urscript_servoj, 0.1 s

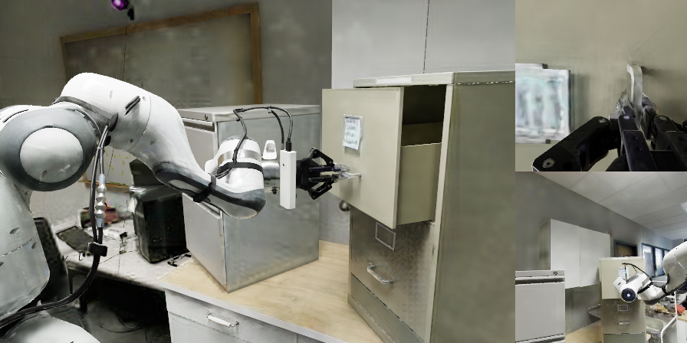R joints 8 -5 -22 -120 -120 138 37, 652 -268 534, 65 -76 -3, -2 3 -100, 10. Camera -179 -560 753, 81 54 -24, 55 -84 -4
servoj([0.1478, -0.0926, -0.3850, -2.0939, -2.0857, 2.4012, 0.6384])
rq_move(224)

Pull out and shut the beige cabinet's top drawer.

servoj([0.0972, 0.1313, -0.4380, -1.8412, -2.1155, 2.5162, 0.7055])
rq_move(255)
